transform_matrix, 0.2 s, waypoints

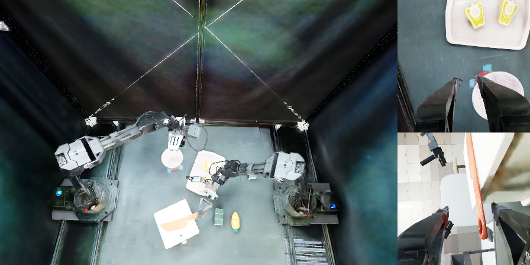R -75 -14 126, -83 55 -11, 12 -3 -99, 54. L 234 58 172, -7 -36 -93, -99 17 1, 25. Camera -163 7 1121, 43 -1 -90, 1 -100 2
right matrix: 0.545 0.117 -0.830 -0.075 0.837 -0.027 0.546 -0.014 0.042 -0.993 -0.113 0.126; gripper: 0.054
left matrix: -0.158 -0.985 -0.068 0.234 -0.918 0.172 -0.358 0.058 0.364 0.006 -0.931 0.172; gripper: 0.025

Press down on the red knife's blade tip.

right matrix: 0.545 0.117 -0.830 -0.073 0.837 -0.027 0.546 -0.015 0.042 -0.993 -0.113 0.125
left gripper: 0.026
